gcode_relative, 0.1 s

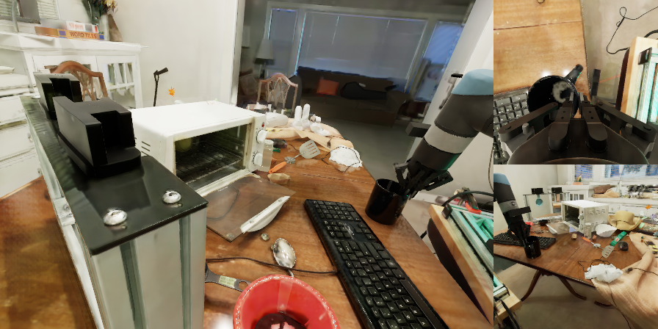R 252 -95 90, 4 -25 -97, -98 -18 0, 7. Camera 481 553 378, 28 -85 -44, -93 -36 11

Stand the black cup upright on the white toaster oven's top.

G91 G1 X0.1 Y0.0 Z5.0 A0.0 B0.0 C0.0 S0.0
